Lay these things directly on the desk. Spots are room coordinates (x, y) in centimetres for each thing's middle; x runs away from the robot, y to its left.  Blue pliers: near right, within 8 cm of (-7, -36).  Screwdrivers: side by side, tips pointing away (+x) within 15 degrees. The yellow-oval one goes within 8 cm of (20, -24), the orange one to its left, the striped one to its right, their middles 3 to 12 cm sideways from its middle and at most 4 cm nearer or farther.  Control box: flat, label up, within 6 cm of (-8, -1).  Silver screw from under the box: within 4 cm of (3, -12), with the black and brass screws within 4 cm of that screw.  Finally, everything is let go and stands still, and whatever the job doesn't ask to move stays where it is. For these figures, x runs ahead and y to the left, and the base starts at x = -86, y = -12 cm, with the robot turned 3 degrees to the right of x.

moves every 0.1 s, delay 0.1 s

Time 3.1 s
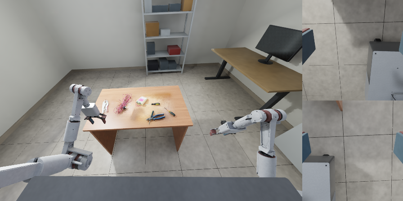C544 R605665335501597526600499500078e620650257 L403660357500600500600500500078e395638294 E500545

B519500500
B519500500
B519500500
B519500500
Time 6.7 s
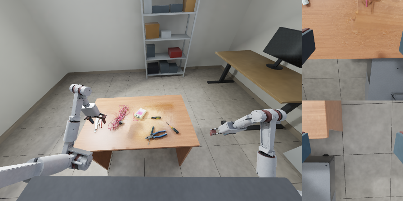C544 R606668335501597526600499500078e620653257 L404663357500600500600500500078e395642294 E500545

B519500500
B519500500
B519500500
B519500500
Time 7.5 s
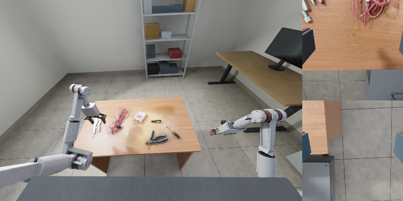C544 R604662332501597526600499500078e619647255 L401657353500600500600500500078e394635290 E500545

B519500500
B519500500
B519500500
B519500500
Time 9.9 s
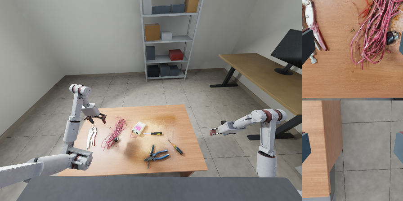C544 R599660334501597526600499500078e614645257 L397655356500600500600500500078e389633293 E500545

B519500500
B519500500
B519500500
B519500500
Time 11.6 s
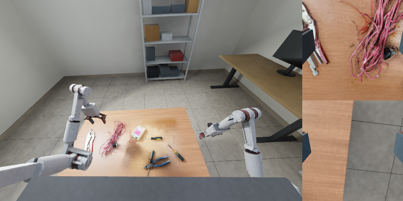C545 R578676330495599516597501524078e611652258 L399661352500600500600500501078e392639289 E500545

R426530479493477497500e477502512
R430529475493478497500e478501512
R440526472494480496500e480500511
R454522474495483496500e484499509
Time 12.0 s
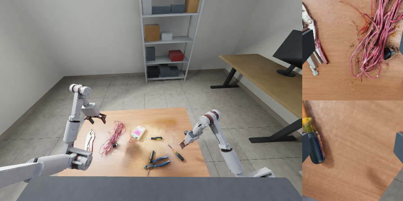C545 R548688320497600504584500554078e602652263 L399661352500600500600500501078e392639289 E500545

R468516480496487497500e487499508
R482510488498492498500e492499505
R493504496500497499500e497500502
hold
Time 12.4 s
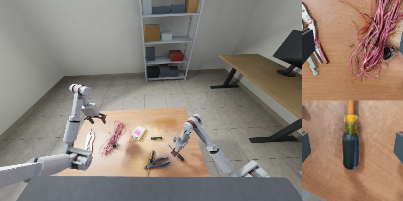C545 R539693314500600500576500565078e599652265 L399661352500600500600500501078e392639289 E500545

hold
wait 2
R501506499e510498503
R505520494501500500500e534494509
R513532486e551490511
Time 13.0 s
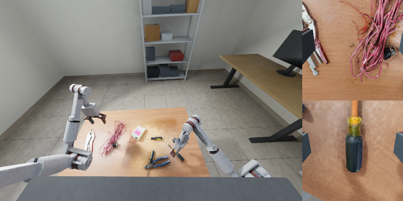C545 R538697313499600501577500564078e603651267 L399661352500600500600500501078e392639289 E500545

R517529484499501498500e542490507
R512513492e518495503
R504503499
hold
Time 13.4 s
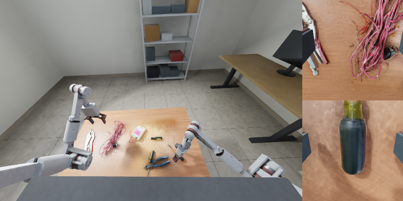C545 R543704309501600500577499563078e615648269 L399661352500600500600500501078e392639289 E500545

hold
hold
R500500500500500500460
R500500500500500500460
R500500500500500500460
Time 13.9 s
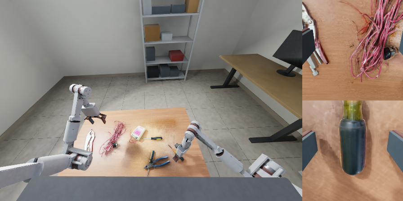C545 R543704310501600500577499563049e615648269 L399661352500600500600500501078e392639289 E500545

R500500500500500500460
R500500500500500500467
R500500500500500500477
R500500500500500500477
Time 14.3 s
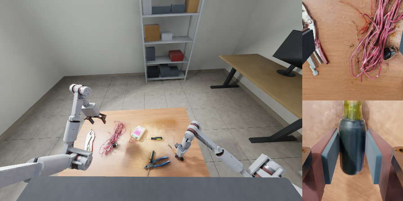C545 R543704310501600500577499563025e615648269 L399661352500600500600500501078e392639289 E500545

R500500500500500500477
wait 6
R500491500
R500482500
R495477507500508501490
R490474513500516501490
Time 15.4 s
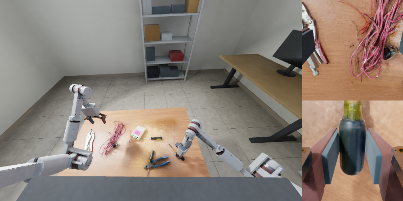C545 R543698310501600500581500559025e612648272 L399661352500600500600500501078e392639289 E500545

R486473518500518500490
R483472521500519500490
R489483513501510501490
R496496504
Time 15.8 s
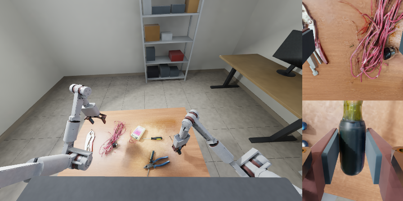C545 R537687317500600500592500539025e603647277 L399661352500600500600500501078e392639289 E500545

hold
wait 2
R498500503e497499502
R492501512500502500490e492497507
R484503523499505501490e486494514
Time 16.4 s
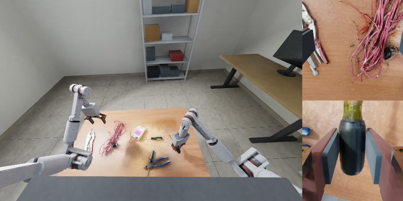C545 R536688319500600500593500538025e601646280 L399661352500600500600500501078e392639289 E500545

R477504533499506502490e480491519
R472504540500507502490e474488523
R468504545500508502490e470485526
R466504547499509501490e466481528
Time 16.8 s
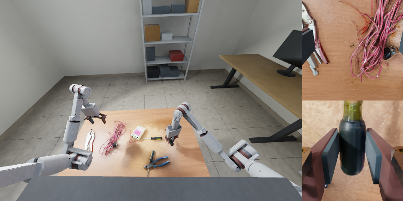C545 R525690336497600500596503527025e591641288 L399661352500600500600500501078e392639289 E500545

R465504547499509501490e463477528
R466503544500508500490e464476525
R470503539500508499490e464474523
R472503535500507499490e467474520
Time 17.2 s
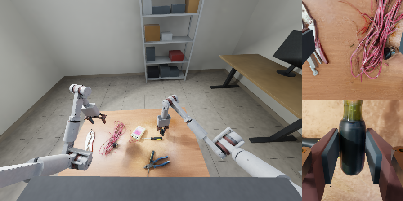C545 R511693356497600499599503514025e576631299 L399661352500600500600500501078e392639289 E500545

R476503530500506498490e469474517
R482504523500505498490e473477513
R485502518501504499490e479481510
R490501512500503499490e484486507
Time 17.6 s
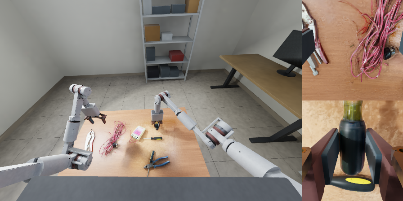C545 R503694367499600500600501506025e565622305 L399661352500600500600500501078e392639289 E500545

R495501506e489491504
R498500502e496496501
hold
hold
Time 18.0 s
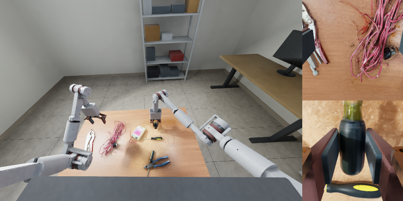C545 R502694368500600500600500504025e562620306 L399661352500600500600500501078e392639289 E500545

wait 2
R499510500e497501498
R499528500e495504495
R500531499e495504495
R501516498e498502497
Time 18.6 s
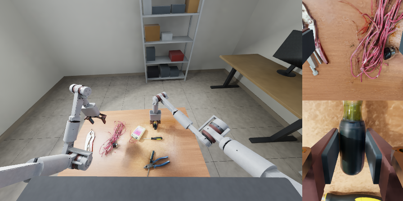C545 R501703369499600500600501504025e561620305 L399661352500600500600500501078e392639289 E500545

R501503498
hold
hold
hold
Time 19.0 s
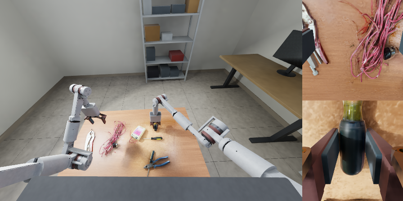C545 R501704368499600500600501505025e560621304 L399661352500600500600500501078e392639289 E500545

hold
R500500500500501499529
R500500501500501499528
R499500500500500500524
R500500500500500500507
hold
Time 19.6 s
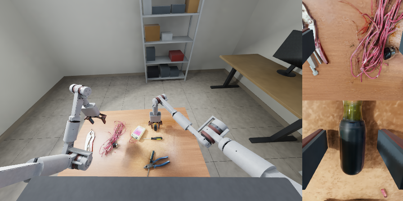C545 R501704368500600500600500504051e560620305 L399661352500600500600500501078e392639289 E500545

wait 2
R500488500
R500476500
R497469488501491500500
R496466476501483500500
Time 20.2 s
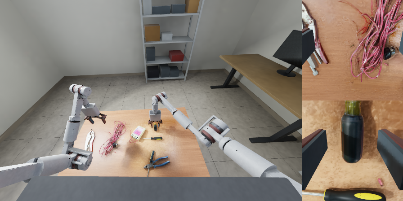C545 R501694366501600500600499510051e561620305 L399661352500600500600500501078e392639289 E500545

R497481485500490500500
R500497498
hold
hold
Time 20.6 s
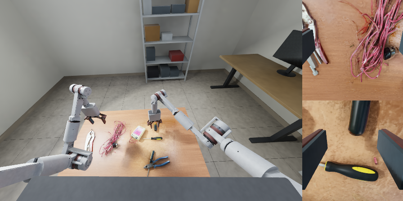C545 R500690362501600500598499519051e564622304 L399661352500600500600500501078e392639289 E500545

hold
R499500500500499500500e501501500
R499500499501495501500e502501500
R499499498501489501500e504502500
R498499496501484500500e504500502
R497499495501481500500e505500502
R498500494501477500500e506500502
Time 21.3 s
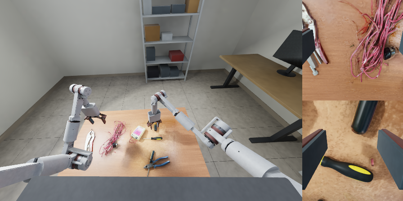C545 R499690360500600501591500541051e566623305 L399661352500600500600500501078e392639289 E500545

R497501492501474500500e507500502
R497501491501473499500e507500503
R498501489501472499500e508500503
R498502487500471500500e509501502
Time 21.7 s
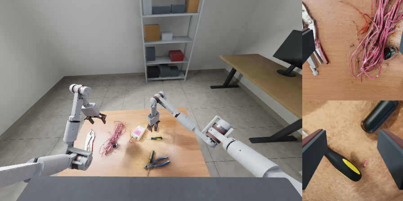C545 R497690356499600502566499575051e569623306 L399661352500600500600500501078e392639289 E500545

R500504486500471499500e509501502
R500504486500472499500e509501502
R500505486500473499500e508501502
R501505486500476499500e508501502
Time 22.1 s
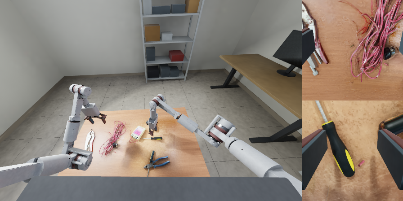C545 R497692350499600501527499596051e572623306 L399661352500600500600500501078e392639289 E500545

R502504487499479499500e507500502
R502504490499483499500e505500501
R501503492500488500500e504500501
R501502495500493500500e503500501
